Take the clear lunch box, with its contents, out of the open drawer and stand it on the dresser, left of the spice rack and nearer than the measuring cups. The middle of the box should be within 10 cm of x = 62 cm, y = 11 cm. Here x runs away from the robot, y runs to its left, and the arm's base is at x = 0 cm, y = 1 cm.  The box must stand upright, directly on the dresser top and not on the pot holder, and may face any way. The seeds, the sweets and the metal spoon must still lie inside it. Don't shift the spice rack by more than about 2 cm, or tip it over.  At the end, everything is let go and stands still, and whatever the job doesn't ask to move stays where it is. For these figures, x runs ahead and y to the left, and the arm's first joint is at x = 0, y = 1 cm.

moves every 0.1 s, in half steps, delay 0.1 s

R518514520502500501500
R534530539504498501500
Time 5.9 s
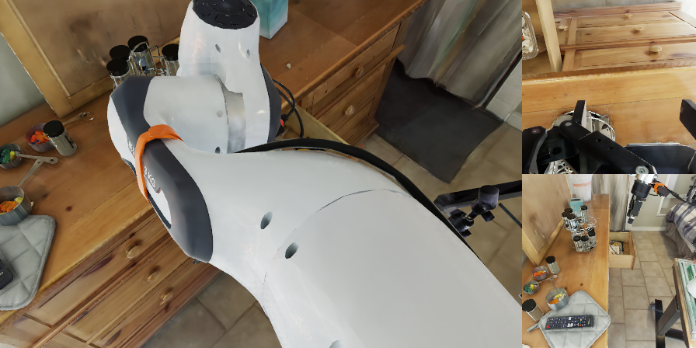C557 R471647355476596514426491433089e525560234

R536530543
R543540553506498502490
R548542559506496502490
R552546567508496503493
R537534554505496504500
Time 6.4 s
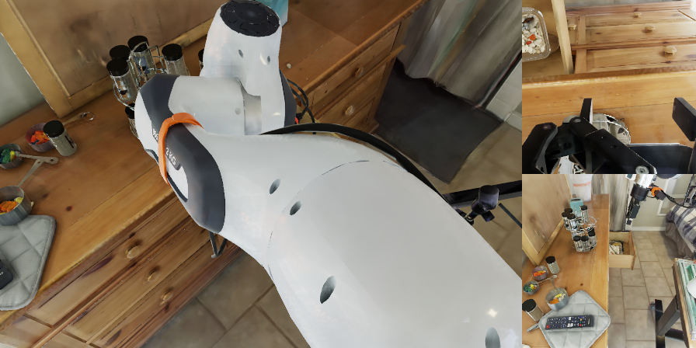C557 R479653362476596516426492433078e524559239

R537534559505498504494
R538532564506496505494
R545536574509496504500
R534528562506496502500
R536532563506496502495
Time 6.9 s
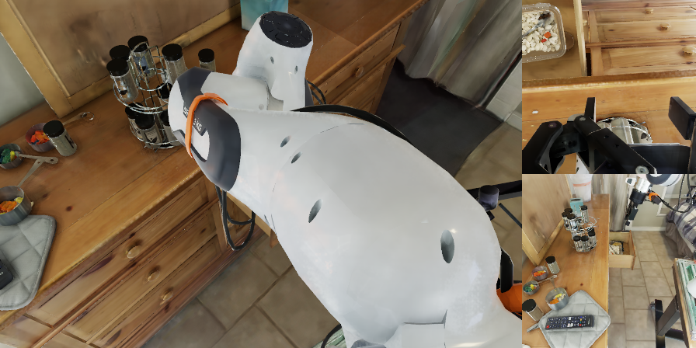C557 R488660371473595518427493432072e521558247

R537534569506496502495
R545538577508496503500
R538530564507498500500
R540534568507498500494
R540536571509496501494
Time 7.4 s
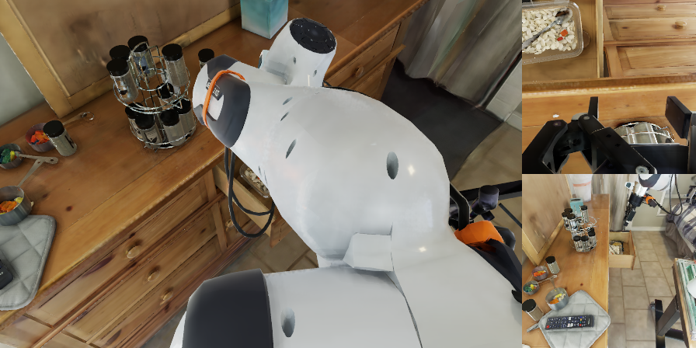C557 R495667379472594520428493431066e517558257

R547540578509496501500
R539532565508496499500
R543536568507496497495
R541540569508496499495
R548548577508496499500
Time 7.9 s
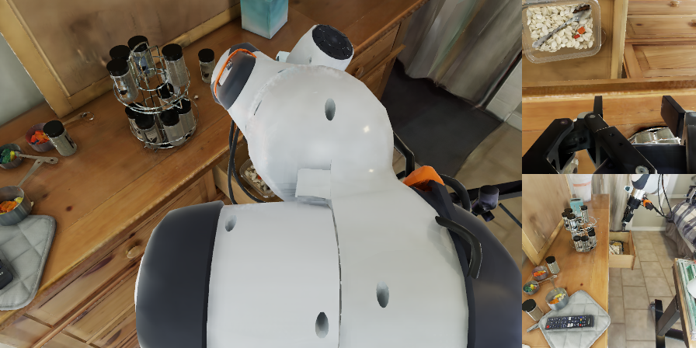C557 R502674388470593523429494430057e511560268

R542538562507498497500
R546546563505498496500
R548550564506498499500
R551556569506496502500
R539544555
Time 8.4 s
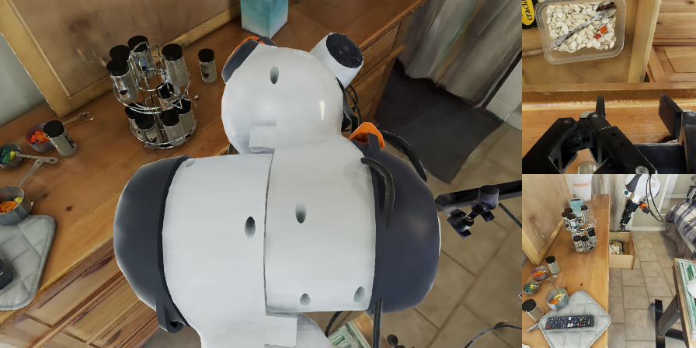C557 R510682397470592526429497429056e504564280

R536550556503496502492
R532556558503496502492
R536564563505496504495
R527550551503496502500
R530556551503496502500
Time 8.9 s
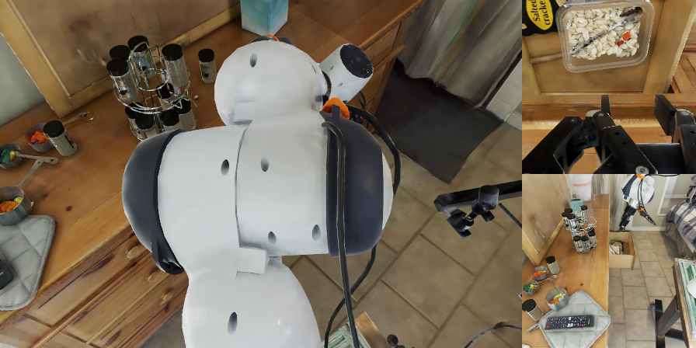C557 R517693405470591528429498429047e501571293

R527560554503496502500
R530568558505496504500
R525554548504496505500
R525562548504496505500
R523562546504496505500
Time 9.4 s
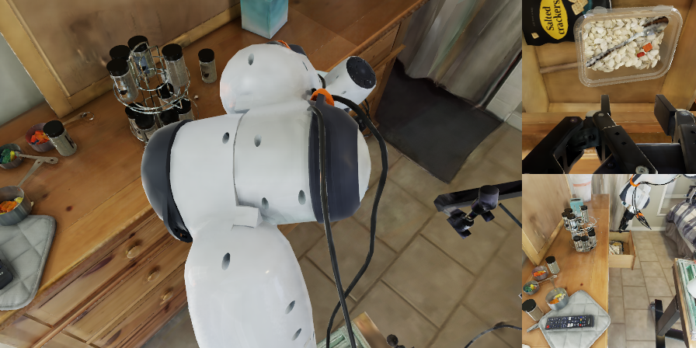C557 R523704411470591528430499429047e500580303

R522564548504496505500
R520558544504496505500
R516552539505496504500
R511542535505496504500
R507534532505496504500
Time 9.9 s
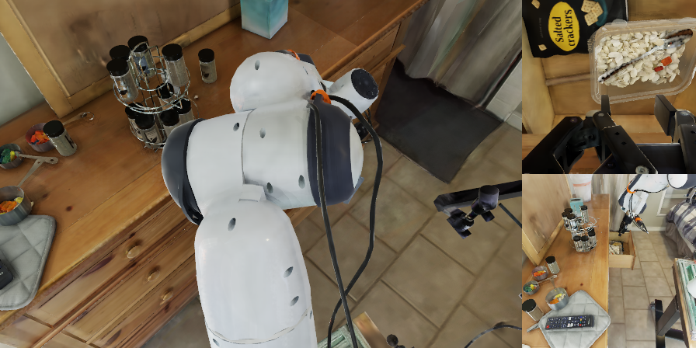C557 R527716416470591528430499428047e502588312

R506526529
R506520526
R505516524
R505516524
R504516522
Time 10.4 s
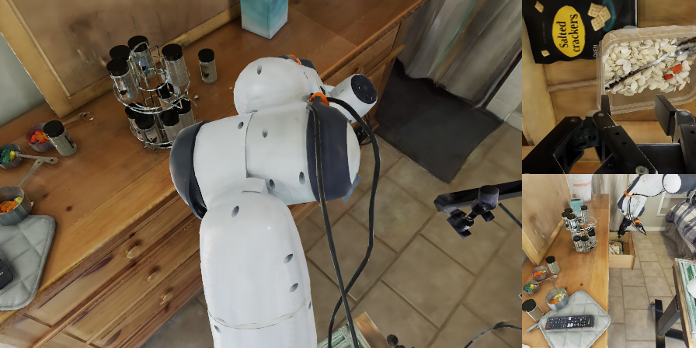C557 R528721418470591528431499428047e503593315

R505516521
R503510520
R503504517
R500500517
R499496514
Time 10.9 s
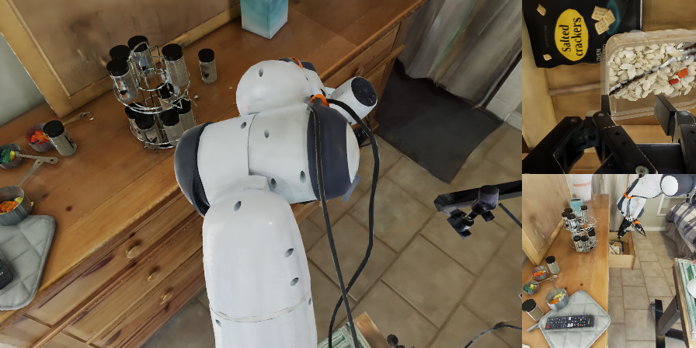C557 R529723419470591528431499428047e503595317

R498496513
R498496513
R499498512
R500500507
hold
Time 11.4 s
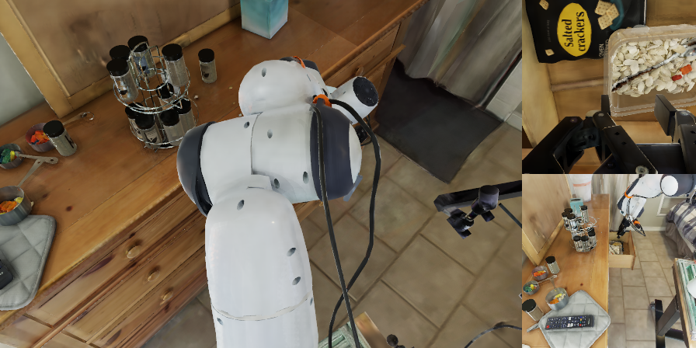C557 R529723420468590529431499427047e504595317

hold
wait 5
R501512506
R502524514
R504544525497498498500
R504560535
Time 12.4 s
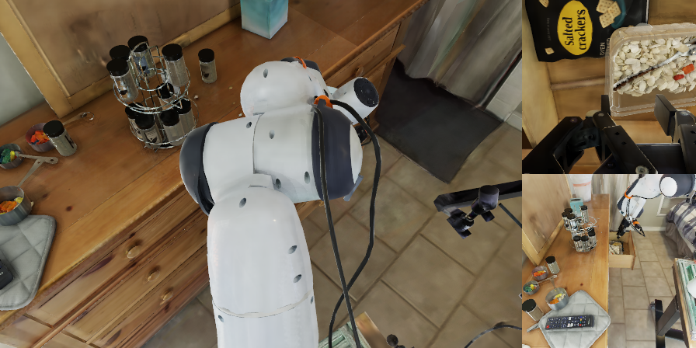C557 R529724421468590529432499427047e505597318

R504570540
R501576540498500496500
R496574539
R492570539
R490564535
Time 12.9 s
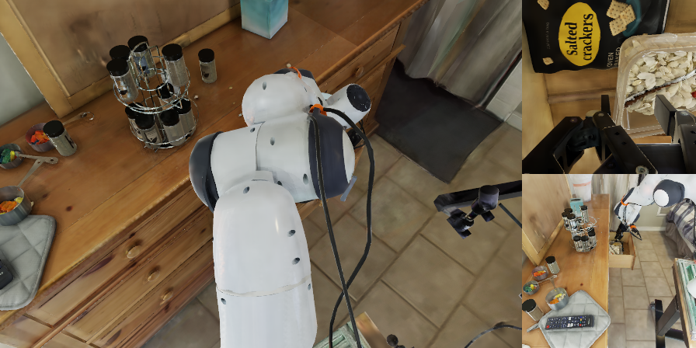C557 R528736426468591527434499425047e505608323

R491558533
R496546529
R500536527502506497500
R504520522502506497500
R507510517502506497500
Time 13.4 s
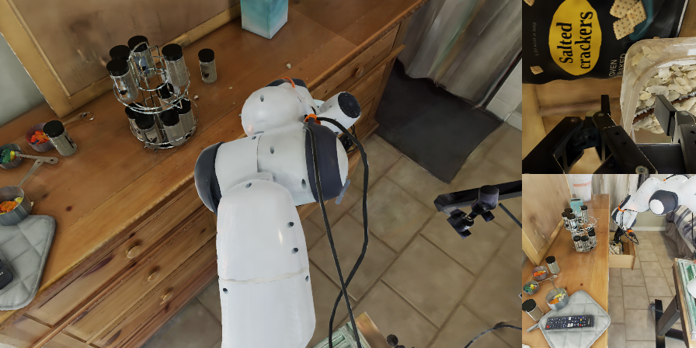C557 R525746429467591526435498424047e505616326

R509502514502506497500
R509500511501506496500
R507500510501506496460
R507502507500506497460
R505502506500504497460
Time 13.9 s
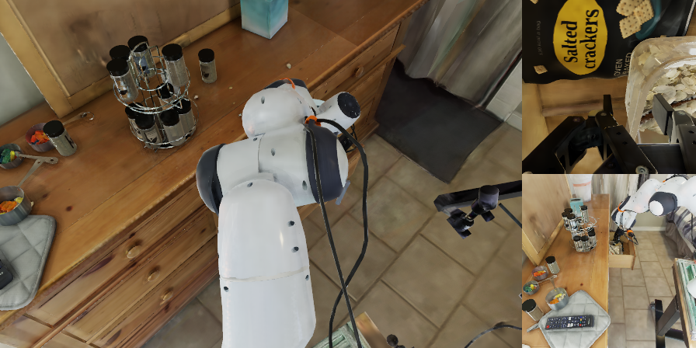C557 R525746430467590527434499425039e506617327

R503504502500502497466
R503502500500500497475
R503502500498500499485
R504500498498500499489
R504500498498500499490
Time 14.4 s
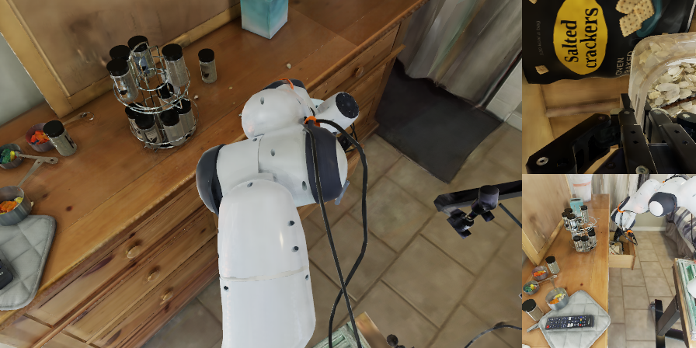C557 R525746431468591528432499426011e506618327

R504500498500498500490
hold
hold
hold
hold
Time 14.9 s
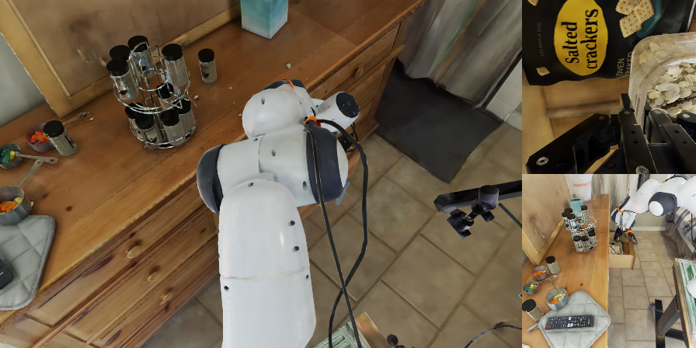C557 R526746431469591528432499426011e506618327

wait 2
R498492499498498499490
R498484499497498500490
R503468492492500501490
R507452487488502503490
R521434474479504505490
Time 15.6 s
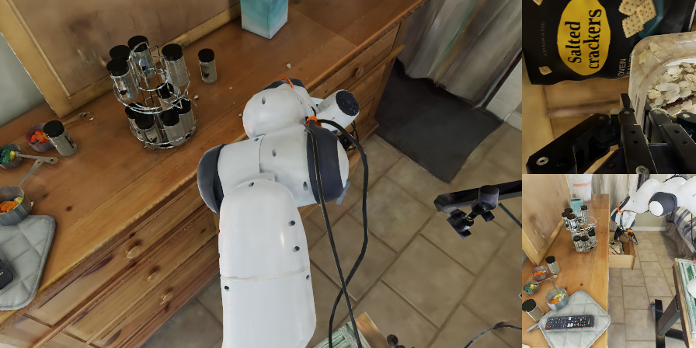C557 R527746431470592526434499425011e506617327

R530418462474506508490
R532416456473506510490
R530418455476508510490
R516438464481508509490
R502458474487506508490
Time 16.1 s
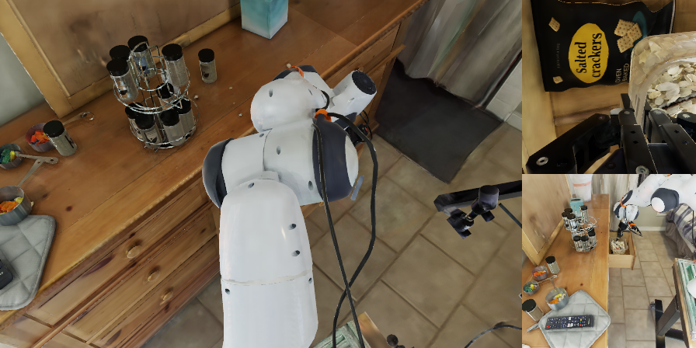C557 R534737426469594515433489427011e508613326

R488472482493506507490
R483480486494504505490
R482480487494504505490
R482480487494504505490
R485480489496504505490
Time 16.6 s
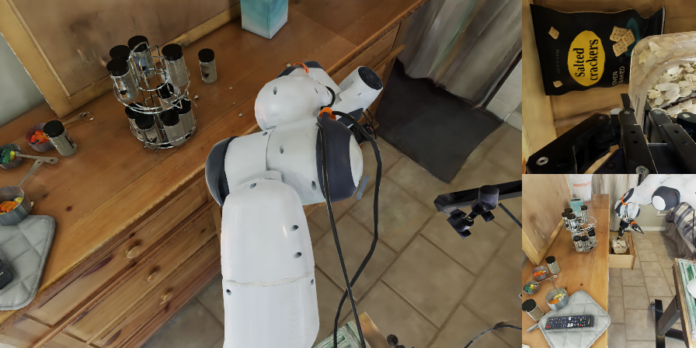C557 R535735425467594513432486428011e509612325

R491482491
R494488491
R497494490
R499500494
hold
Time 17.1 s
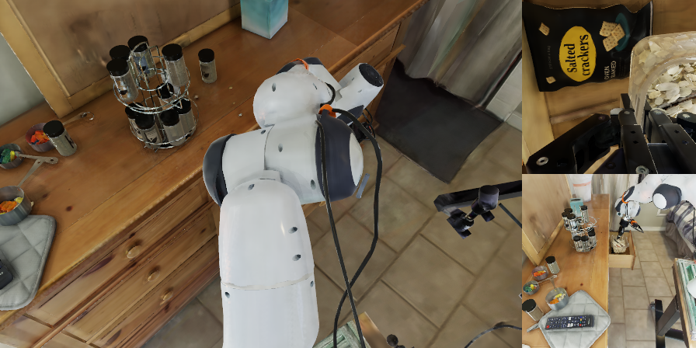C557 R534732424466593512431484429011e509610324

hold
R502502504
R501500506
R501500506
R504482501
R509464494
R511432481
R512404467500502500490
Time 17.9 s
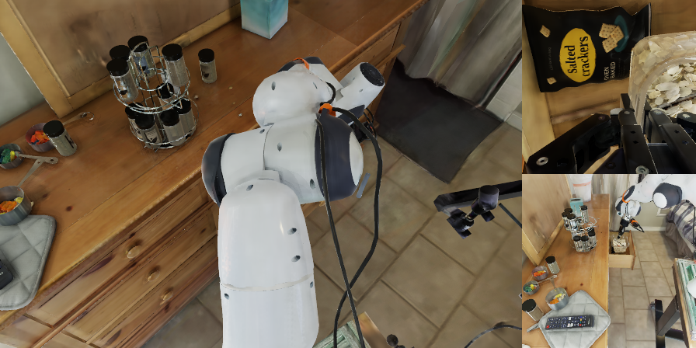C557 R535730423466593512431484429011e508607323

R497376446
R484360429
R458358415
R439362407
R424370401
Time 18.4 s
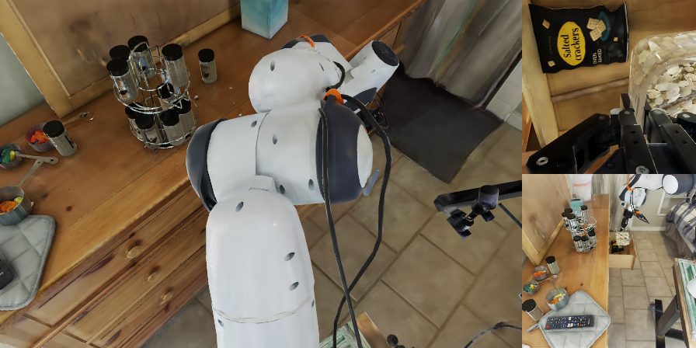C557 R535709416467593513430485430011e506591314

R418376399
R413382402
R409386407
R412404424
R416422439
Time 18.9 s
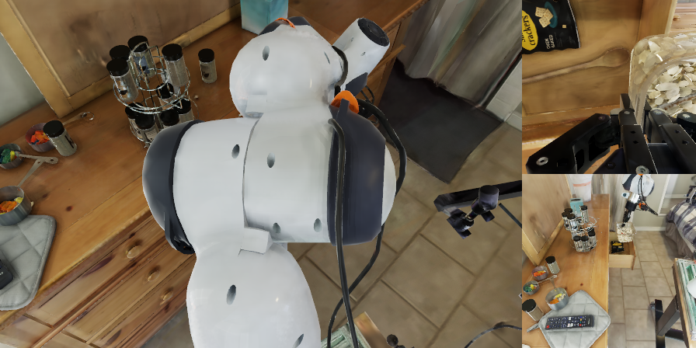C557 R519687401465593510431482430011e503572294

R422436451505504496490
R448456470505504496490
R446466479505502496490
R441470487505502496490
R428470490506502495490
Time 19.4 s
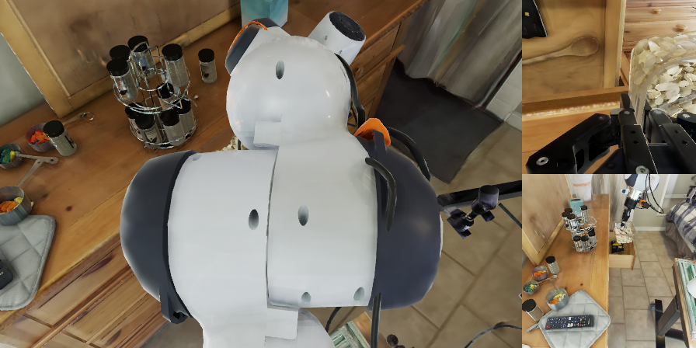C557 R504678391464593510431481430011e505564280

R440474498506502495490
R433478501506502495490
R430482504506502495490
R422484505506502495490
R437484509506502495490
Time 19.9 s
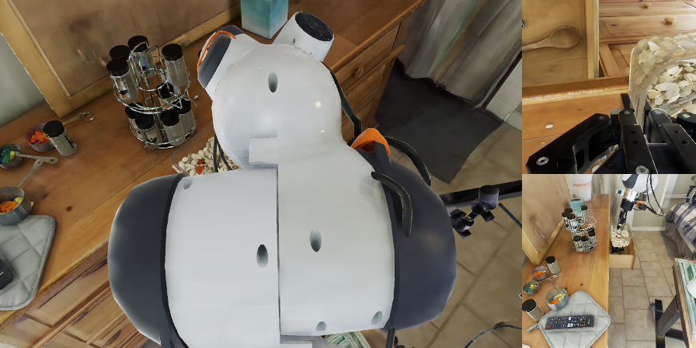C557 R490676388464593509431481430011e505562275

R433486511508502496490
R430486511508502496490
R420486512508502496490
R436486513508502496490
R432486513508502496490
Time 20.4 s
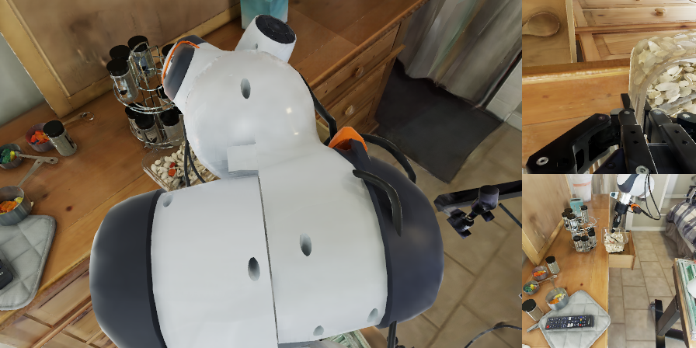C557 R475676386465593509431481430011e503562274

R429486513508502496490
R417486512506502495490
R433488514506502495490
R429488516508502496490
R427490519508504496490
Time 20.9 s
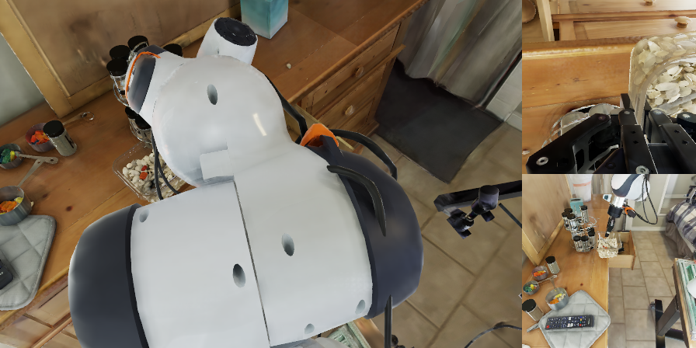C557 R460676384465593509431481430011e500562273

R417490519508504496490
R432492523508502496490
R428494525506502495490
R423496528506502495490
R412494530506502495490
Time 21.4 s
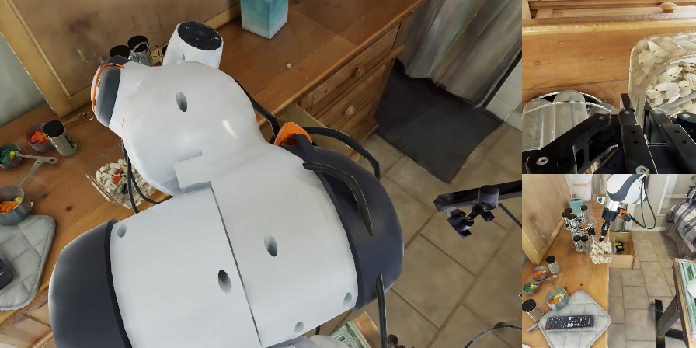C557 R447675381465593509431481430011e497562272

R425496532508502496490
R419498533508502496490
R417498534508502496490
R412498533508502496490
R421520534508502496490
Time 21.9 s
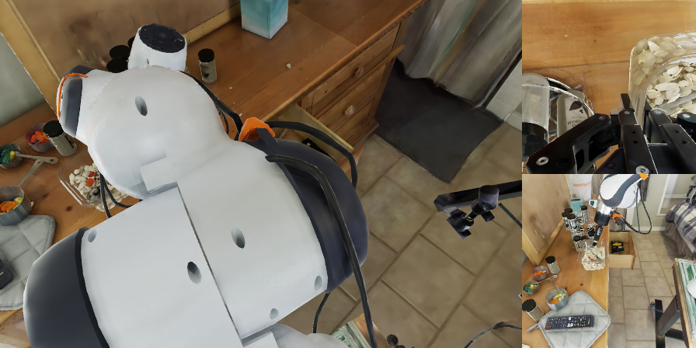C557 R433675380465593509431481430011e493563274

R435540535508502496490
R456544537508502496490
R472548539507504497490
R479542539507504500490
R482532539506502502490
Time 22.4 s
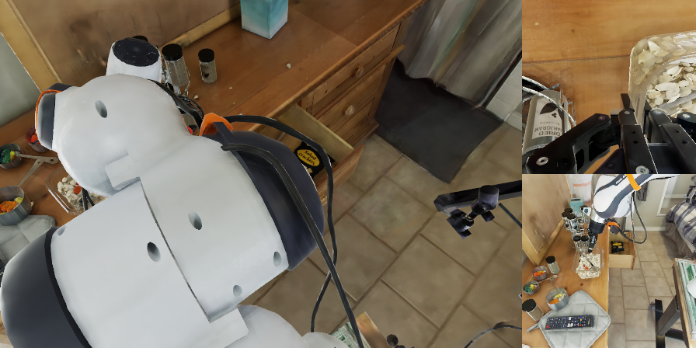C557 R425683380467594510430483430011e487566277

R483526537506500502490
R484520536507498500490
R483518537509498501490
R484512536509498501490
R484512536508500503490
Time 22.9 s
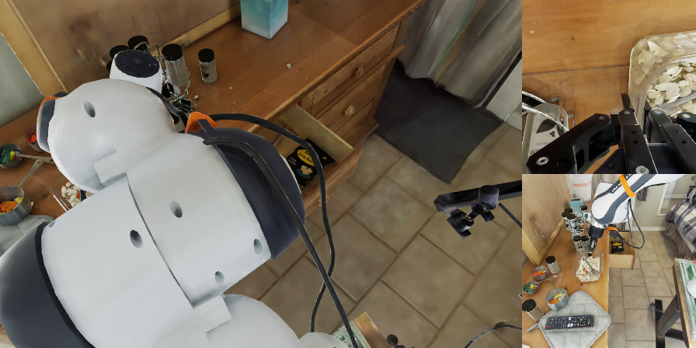C557 R425688380468594510430483431011e484568279

R487512535508500503490
R489516536508498503490
R490516535507498500490
R491516533507498500490
R491516533506498499490
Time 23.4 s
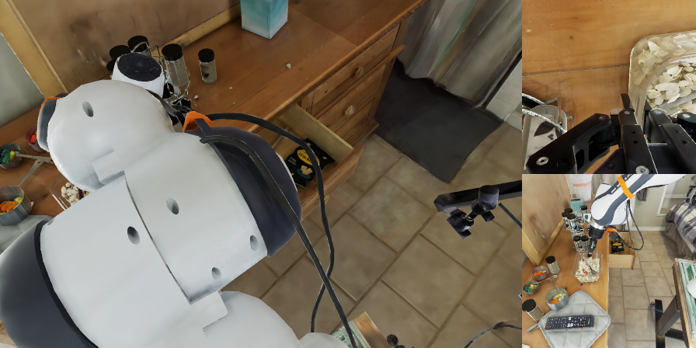C557 R424689380466594510430482431011e483568280

R491516533506498499490
R491516533506498499490
R491516533506498499490
R492516529
R495514521
R498514516
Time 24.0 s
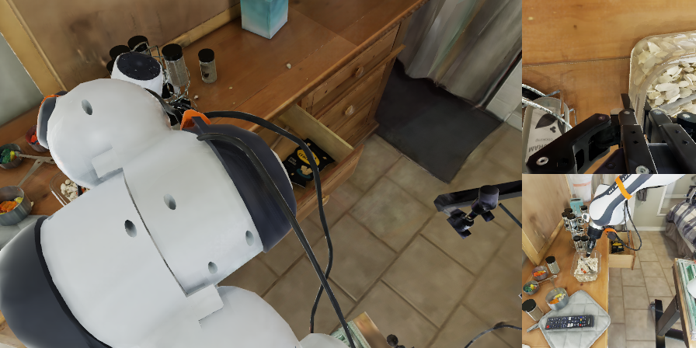C557 R423689383466593511430483430011e483569281

R499514512
R500514510
R500514510
R500514510
R501506506
R500500500
R500500500501500498534
R500500500501500498534
